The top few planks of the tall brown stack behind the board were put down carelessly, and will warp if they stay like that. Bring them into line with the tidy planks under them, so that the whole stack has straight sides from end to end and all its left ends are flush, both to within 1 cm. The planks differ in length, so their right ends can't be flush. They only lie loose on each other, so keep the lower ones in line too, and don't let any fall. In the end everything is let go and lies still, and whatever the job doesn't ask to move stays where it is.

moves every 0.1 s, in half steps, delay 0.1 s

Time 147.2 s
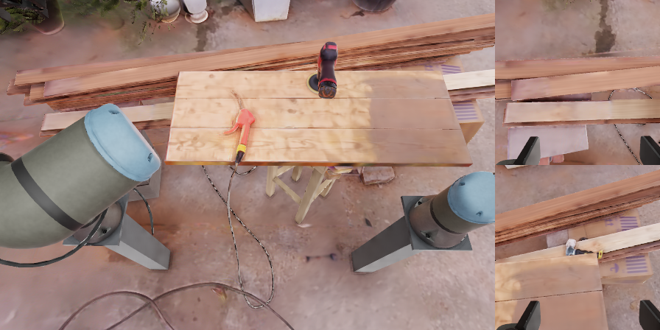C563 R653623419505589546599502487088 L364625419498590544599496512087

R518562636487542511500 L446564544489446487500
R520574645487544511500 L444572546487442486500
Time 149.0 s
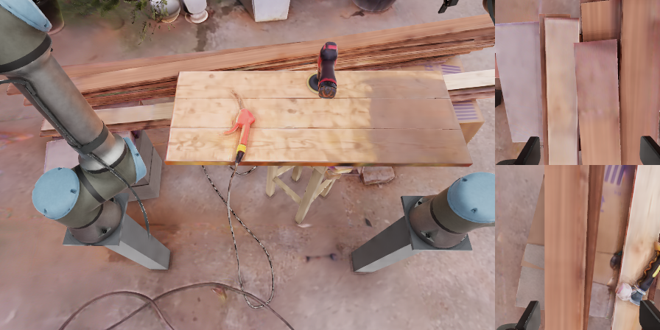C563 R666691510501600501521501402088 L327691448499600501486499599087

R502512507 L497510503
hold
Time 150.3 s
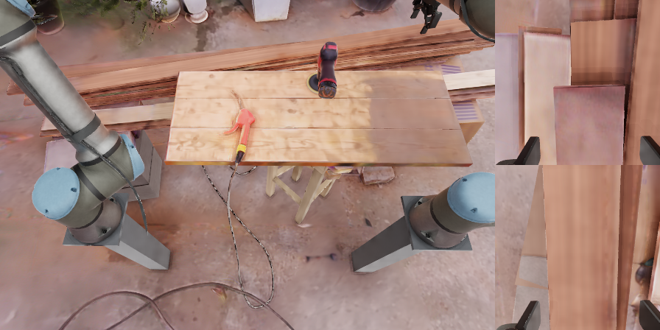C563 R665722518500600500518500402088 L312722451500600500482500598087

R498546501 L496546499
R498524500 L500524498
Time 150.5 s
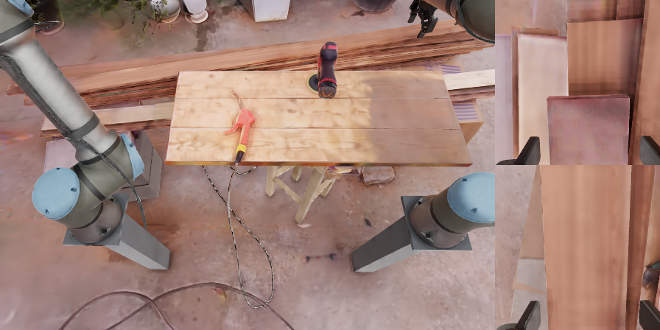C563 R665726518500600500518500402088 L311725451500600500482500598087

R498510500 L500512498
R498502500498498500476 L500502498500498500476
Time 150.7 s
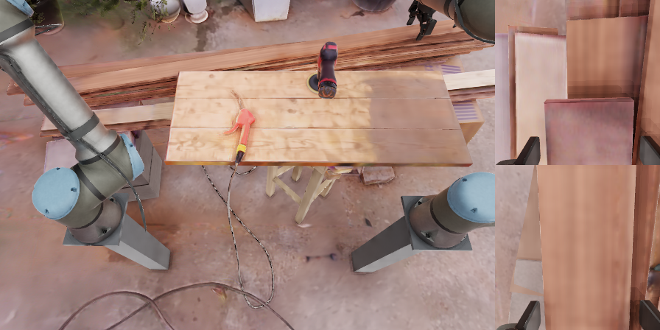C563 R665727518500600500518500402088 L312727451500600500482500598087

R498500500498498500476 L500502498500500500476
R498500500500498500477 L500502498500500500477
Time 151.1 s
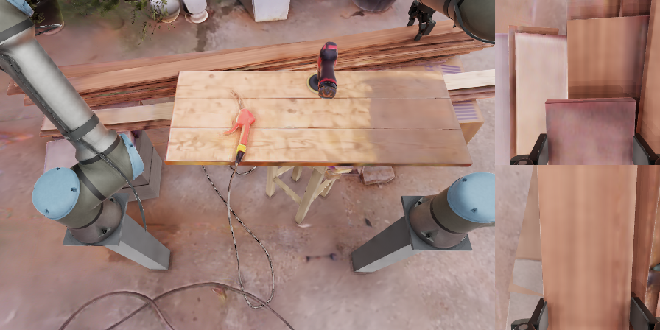C563 R665728518500600500518500402073 L312728451500600500482500598073

R500500500500500500490 L500500498500500500491
hold
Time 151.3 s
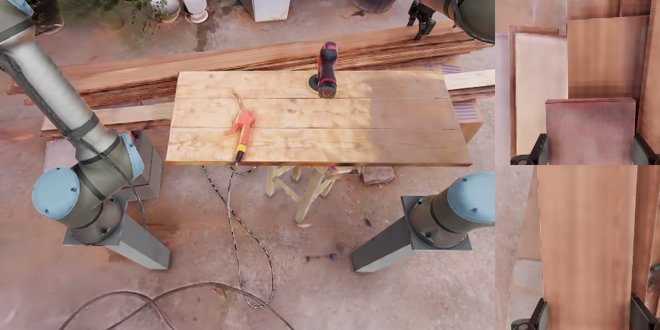C563 R665728518500600500518500402073 L312728451500600500482500598073

hold
hold
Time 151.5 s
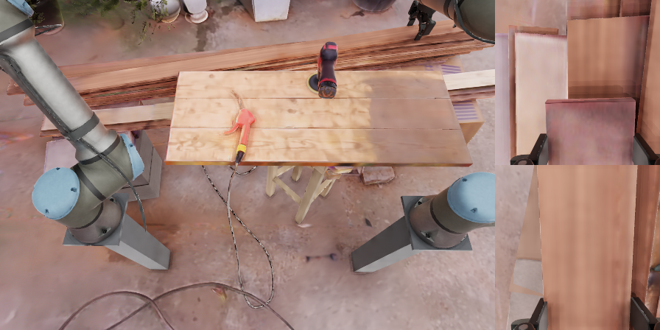C563 R665728518500600500518500402073 L312728451500600500482500598073

hold
R500492500 L500494500
R500484500 L500486500
R483484496 L484486508
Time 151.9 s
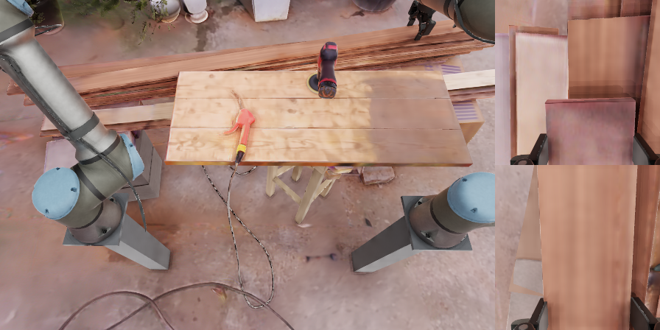C563 R665728518500600500518500402073 L312727451500600500482500598073

R468484496 L464488520
R439490489500504500490 L434494535502504500490
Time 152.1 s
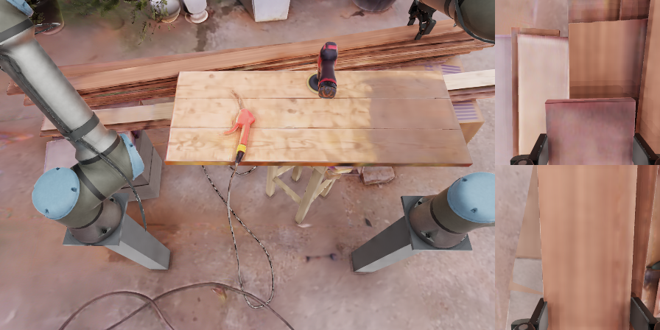C563 R664726517500600500518500402073 L310726452500600499482501598073

R423494485 L415498543
R412494481500506500490 L404500549500506500490
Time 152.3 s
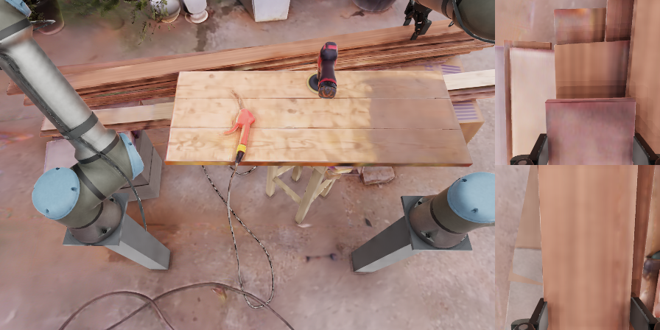C563 R658726516500600499517499401073 L304726455500600500483500599073

R416494482502506500490 L406502547
R414492481502506500490 L404500547500506500490
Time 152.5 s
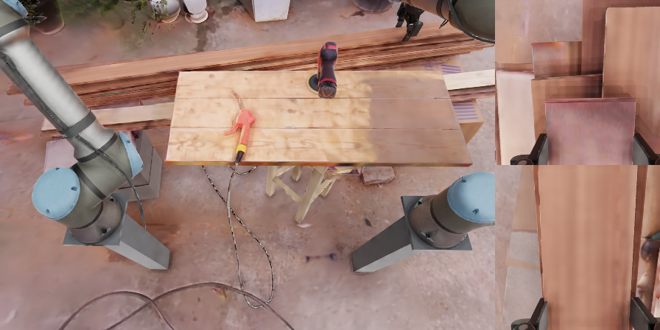C563 R650726514500600499515499401073 L295726459500600500485500599073

R413492485502506500490 L404500547
R429494487 L423502539500504500490
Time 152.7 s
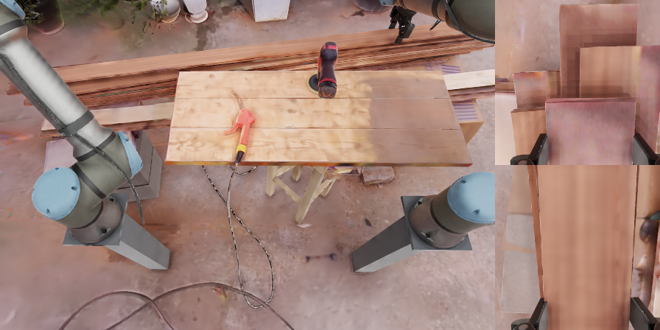C563 R642726512500600499513499401073 L286726463500600500486500599073

R447498491 L441506531500504500490
R474502496 L470508515
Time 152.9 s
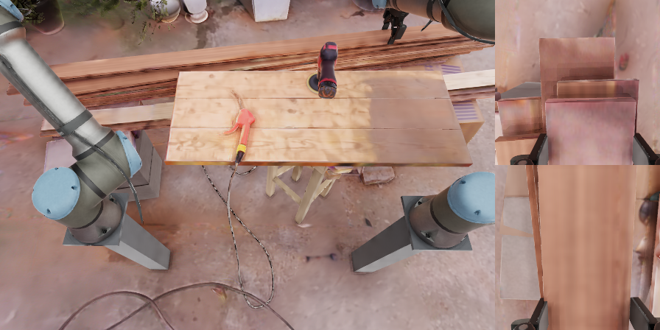C563 R636726511500600499512499401073 L279726467500600500488500599073

R487504501 L486508507
R500502502500502500514 L500506502500500500515
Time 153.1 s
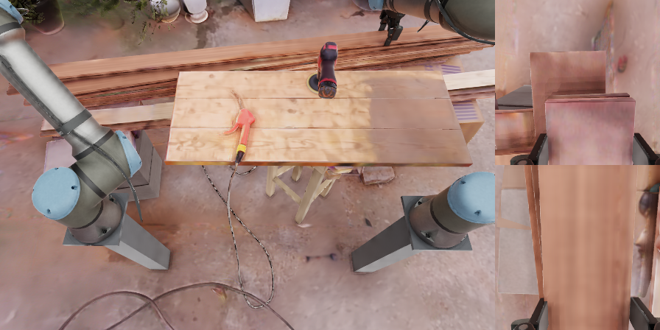C563 R634727510500600500512500401073 L276726468500600500489500599073

R501502502500502500514 L500506502500500500515
R501516502500502500514 L500518500500500500515
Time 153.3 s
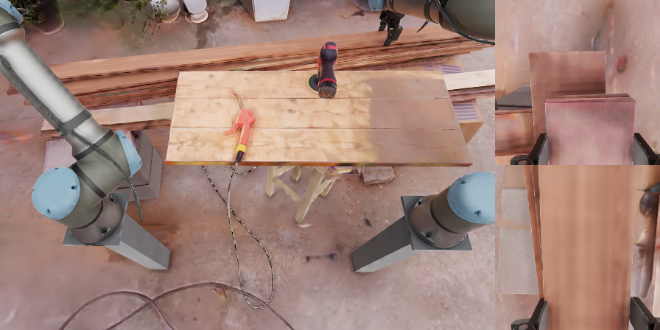C563 R633727511500600500512500401077 L276727468500600500489500599077

R503530503500500500506 L502530499500500500506
R503526503 L502528499
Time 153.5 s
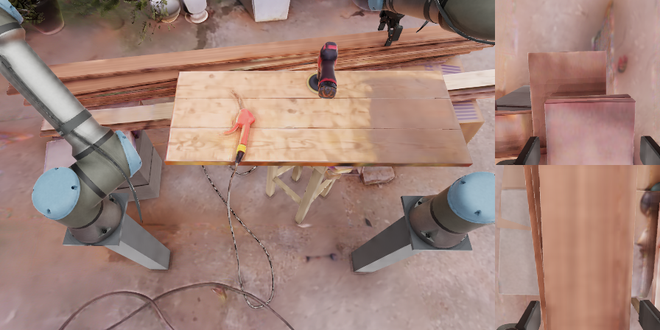C563 R633728511500600500511500401087 L276728468500600500489500599088

R504512501 L500514500
R502502500500500500476 L500502502500500500476
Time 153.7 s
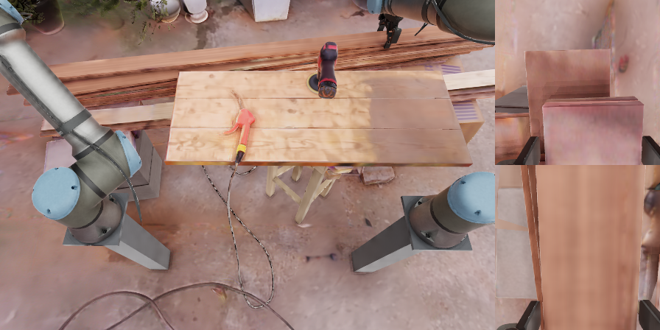C563 R634731511500600500511500401087 L277731468500600499489501599087

R502500500500500500476 L500500502502500500476
R502500500500500500477 L500500502502500500477
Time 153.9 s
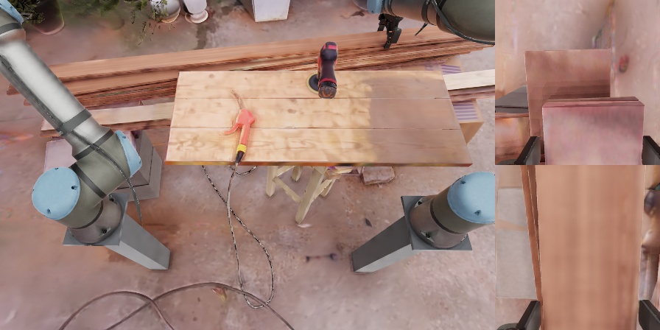C563 R634731511500600500511500401081 L277731468500600500489501599081

R502502500500500500489 L500500500500500500489
R502502500500500500489 L500500500500500500489
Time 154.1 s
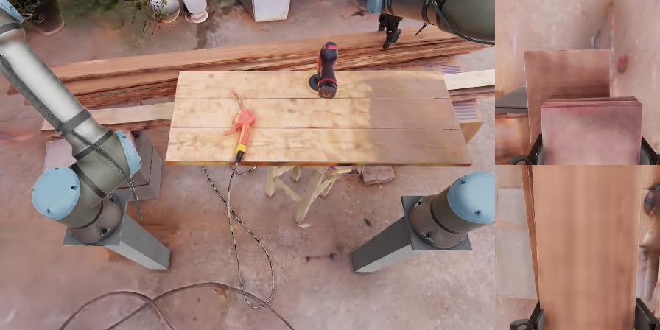C563 R634731511500600500511500401075 L277731468500600500489500599074

R502500500500500500489 L500500500500500500489
hold
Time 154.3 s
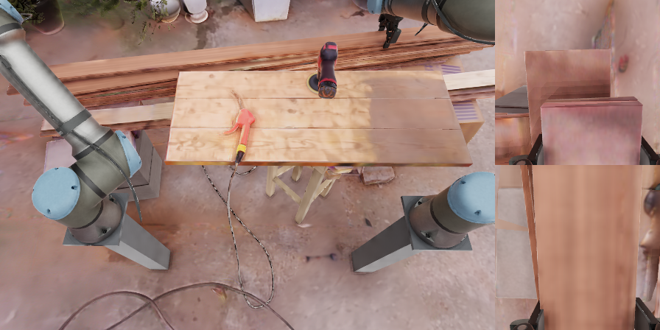C563 R634731511500600500512500401075 L277731467500600500489500599074

hold
R502496500 L500496502
R502492500 L500492502
R502486500 L500488502
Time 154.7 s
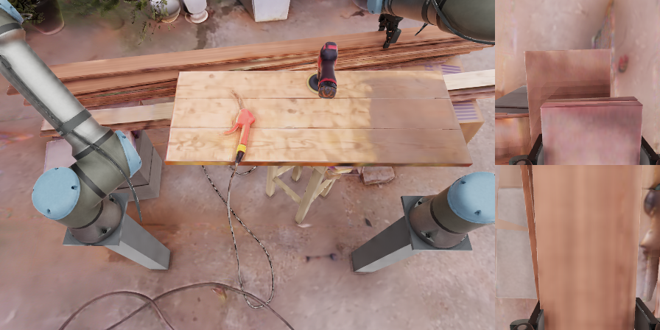C563 R634731511500600500512500401075 L277731467500600500489500599074

R502482500 L500484502
R505482503 L505484497
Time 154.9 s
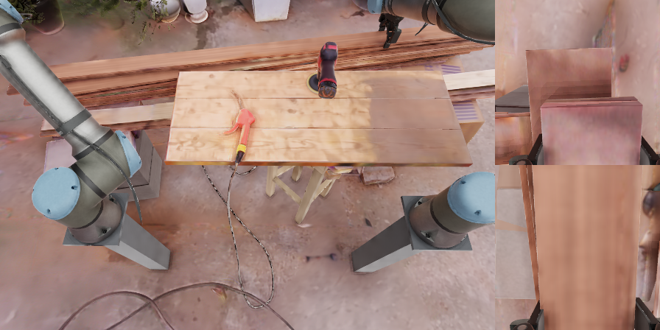C563 R634730511500600499512499401075 L277731467500600499489501599074

R511484507502498499490 L510486492502498500490
R520488509 L523490481
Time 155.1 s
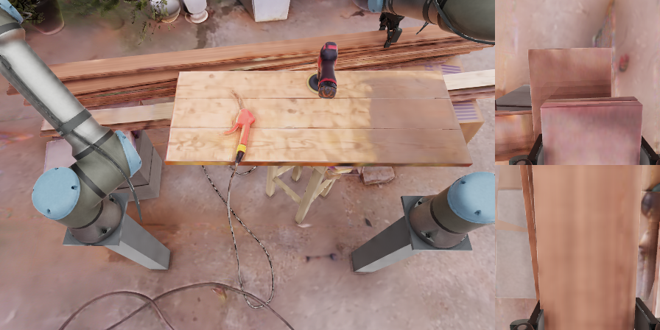C563 R634729511500600499512499401075 L278730467500600500489500599074

R529490509502496500490 L531494475500496500490
R532490512 L537494468
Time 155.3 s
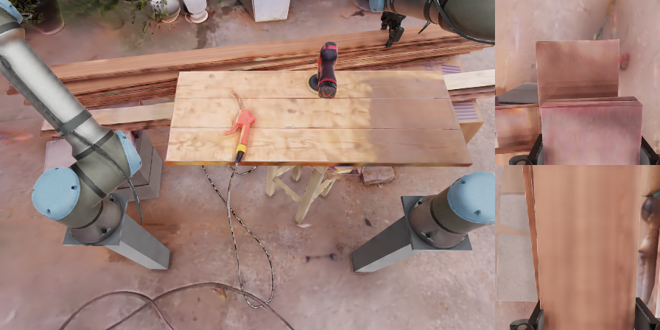C563 R637729511500600500513499401075 L280729465501600500488500599074

R533494510500496500490 L537494468500496502490
R530496511 L536494470
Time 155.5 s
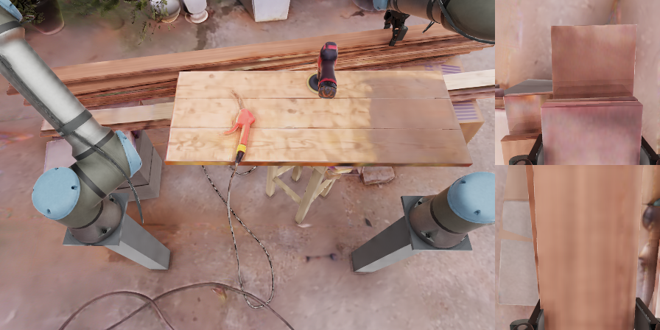C563 R640728512500600500514500401075 L284729461501600499486501599074

R531496510 L536494472502496500490
R531496510500498500490 L538494472
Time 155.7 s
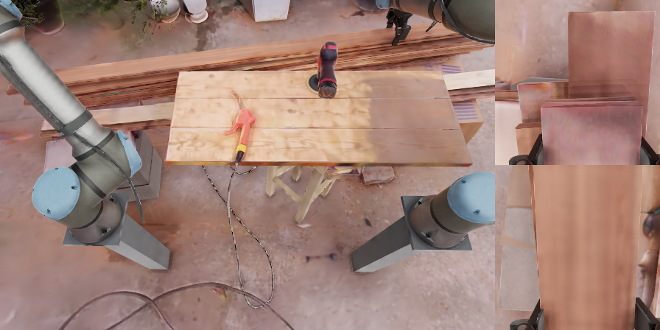C563 R642728513500600499515499401075 L287729459500600499486501599074

R531496510502496500490 L538494470500496500490
R525500508 L530498477
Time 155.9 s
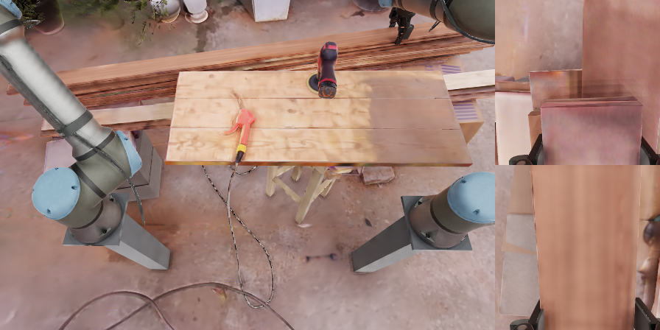C563 R645728514500600499515499401075 L290729456501600500485500599074

R519502507 L523500483
R509506506 L511504490
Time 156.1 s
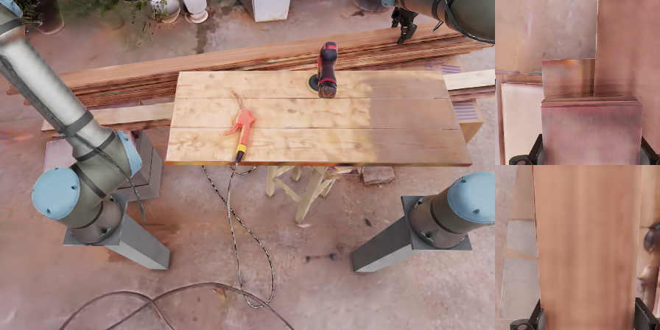C563 R648729514500600500516500401074 L293729454501600499484501599074

R503506505 L503504497
R499504504500500500514 L500502502502500500514
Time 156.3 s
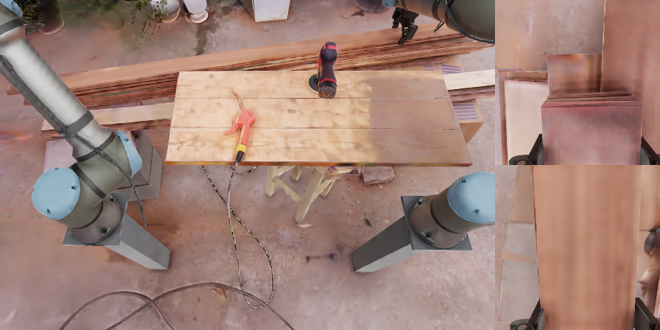C563 R649730514500600500517500401074 L294730453501600499484501599074

R500500502500500500513 L500504502502500500514
R500514502500500500513 L498516500502498500514
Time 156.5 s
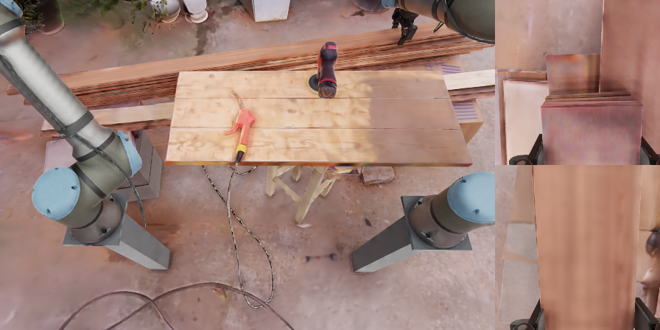C563 R649730514500600500517500401078 L294730453500600500484500599078

R501530502500500500505 L499528498500498500505
R501526502 L499526498
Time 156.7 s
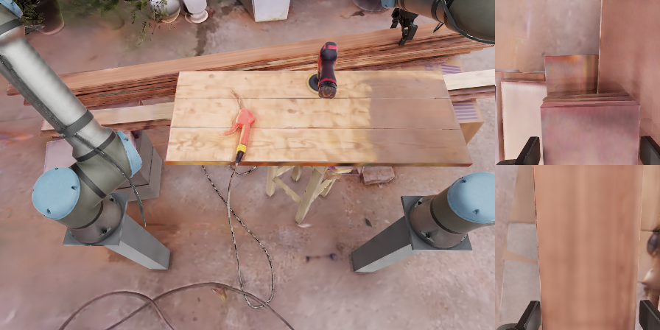C563 R649731515500600500517500401087 L294731453500600500483500599087

R500512500 L500512500
R500498502500500500476 L500502500500500500476
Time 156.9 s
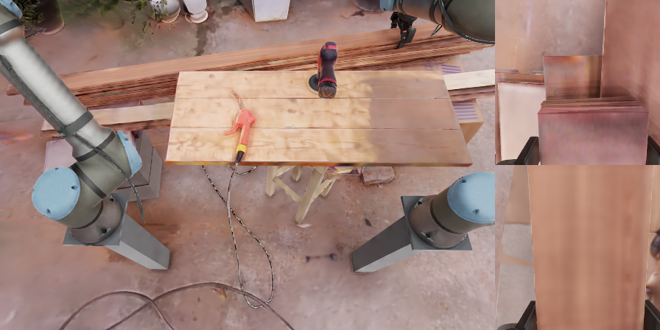C563 R649734515500600499517499401087 L294734453500600500483500599087

R500498500500500500476 L500500500500500500476
R500498500500500500477 L500500500500500500477
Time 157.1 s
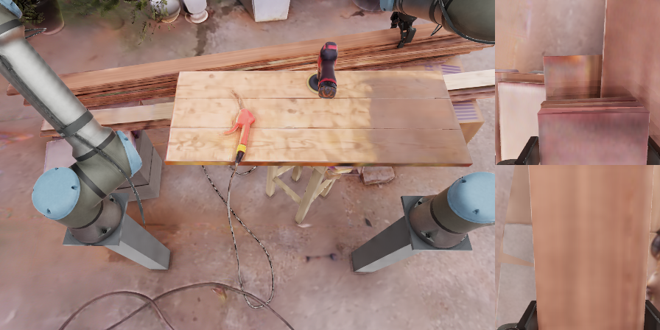C563 R649734515500600500517500401082 L294734453500600500483500599081

R499500498500500500487 L500500500500500500488
R499500498500500500487 L500500500500500500488
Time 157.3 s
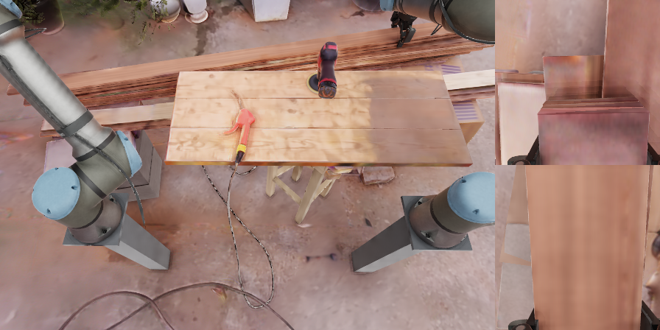C563 R649734515500600500517500401076 L294734453500600500483500599076

R499500498500500500487 L500500500500500500488
hold
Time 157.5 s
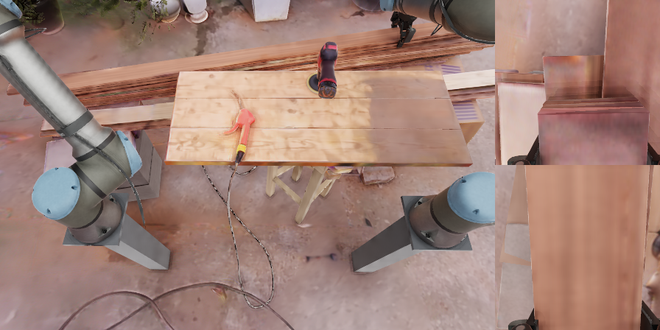C563 R649734515500600500517500401076 L294734453500600500483500599076

hold
R499496498 L500498500
R499494498 L500496500
R499490498 L500492500
R499486498 L500490500
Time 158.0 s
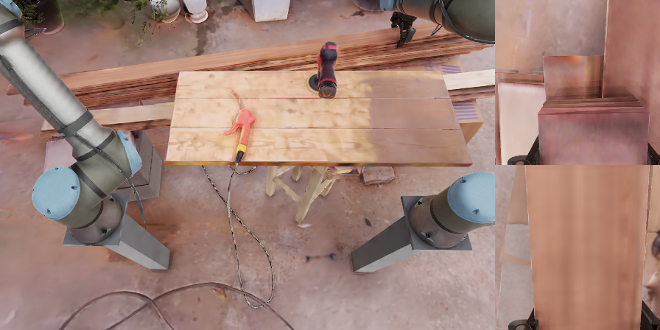C563 R649734515500600500517500401076 L294734453500600500483500599076

R498482500 L500486502
R497478503 L499484504
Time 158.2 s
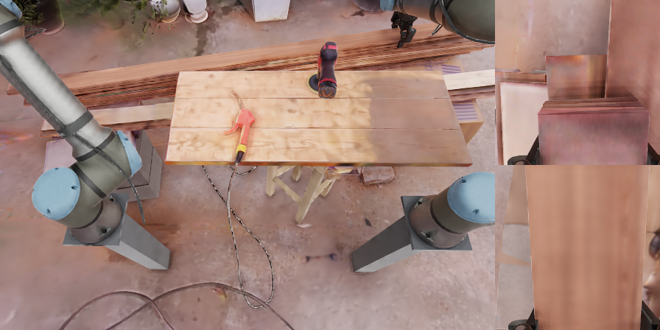C563 R649733514500600499517499401076 L294733452501600500483501599076

R491480502 L492486506
R485482503 L486488509
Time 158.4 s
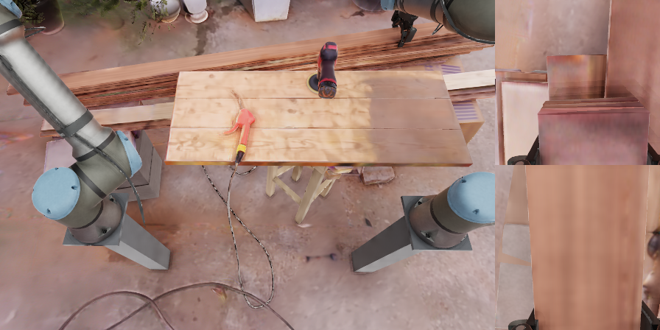C563 R649733514500600499517499401076 L294732452501600500483501599076

R473484500 L472492512
R467488500 L466496512
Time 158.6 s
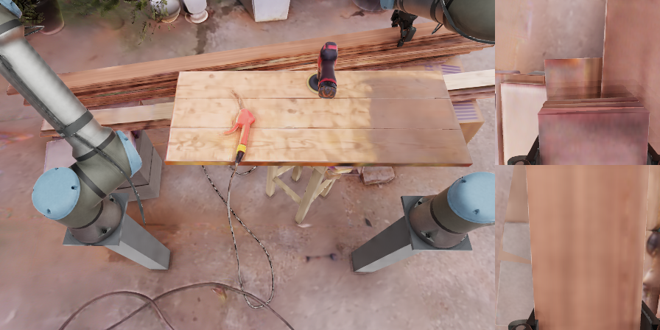C563 R648732514500600499517499401076 L293731453500600500483500599076

R463488499 L462498513500502500490
R463490499 L461498515
